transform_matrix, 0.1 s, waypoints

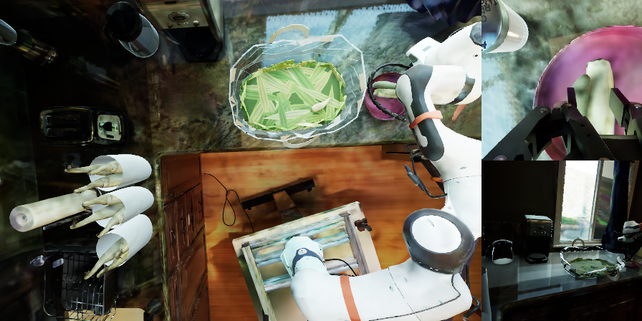R 537 -563 234, -9 -13 -99, -89 46 2, 38. Camera 490 51 1066, -4 9 -100, -31 -95 -7
matrix: -0.448 -0.889 -0.088 0.537 -0.881 0.457 -0.127 -0.563 0.153 0.021 -0.988 0.234; gripper: 0.038

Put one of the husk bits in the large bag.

matrix: -0.449 -0.890 -0.081 0.545 -0.878 0.456 -0.149 -0.573 0.169 0.004 -0.986 0.212
